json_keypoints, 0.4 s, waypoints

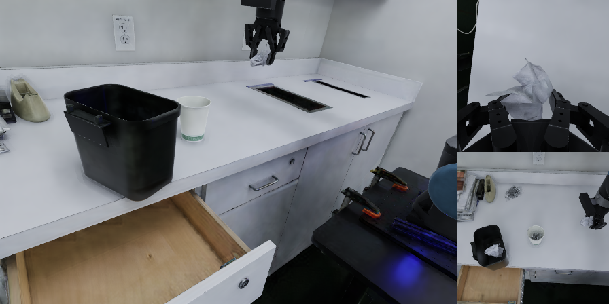R 569 127 202, -1 1 -100, 98 19 0, 47. Camera 30 754 329, 62 -61 -49, -66 -75 11
{"arm": {"points": [570.1, 126.0, 322.3, 536.7, 120.5, 202.4, 602.1, 133.0, 202.1]}}

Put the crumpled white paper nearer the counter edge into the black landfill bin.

{"arm": {"points": [585.4, 239.2, 334.0, 572.3, 234.6, 214.1, 597.0, 244.2, 213.9]}}
